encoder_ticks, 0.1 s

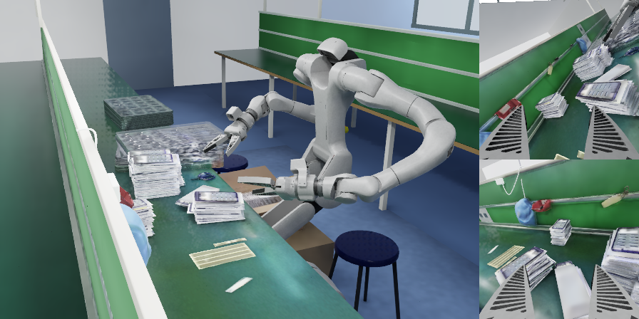R joints -130 -8 34 -152 19 -45 45, 392 -216 196, 77 49 -41, 48 -87 -13, 119. L joints 144 57 -22 -117 -6 -33 -9, 405 194 209, 73 -67 -15, -58 -50 -64, 119. Camera 945 1632 867, -31 -89 -34, -94 33 0
572,1953,2439,317,2269,1538,2558,119,3684,2692,1802,720,1985,1673,1949,119

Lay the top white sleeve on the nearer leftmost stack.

716,1827,2453,404,2339,1361,2620,119,3460,2775,1910,905,2127,1468,1956,119
